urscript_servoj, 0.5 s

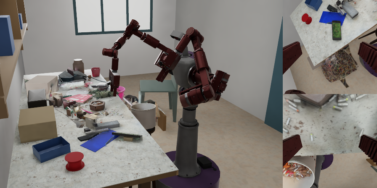R joints 43 78 -30 -79 120 77 57, 502 -200 103, 8 -5 -100, -4 -100 5, 92. L joints -33 51 -46 -115 -98 127 -37, 380 376 359, 56 -2 -83, -52 -78 -34, 92. Camera 962 1676 790, -32 -88 -34, -94 34 0
servoj([0.7497, 1.3549, -0.5207, -1.3705, 2.0884, 1.3491, 0.9982]) # right
rq_move(0) # right
servoj([-0.5788, 0.8850, -0.8023, -2.0147, -1.7165, 2.2178, -0.6416]) # left
rq_move(0) # left

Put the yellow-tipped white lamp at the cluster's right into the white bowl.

servoj([0.5818, 1.4333, -0.4754, -1.3081, 2.0631, 1.2966, 1.0815]) # right
servoj([-0.5782, 0.8819, -0.8036, -2.0101, -1.7133, 2.2188, -0.6332]) # left
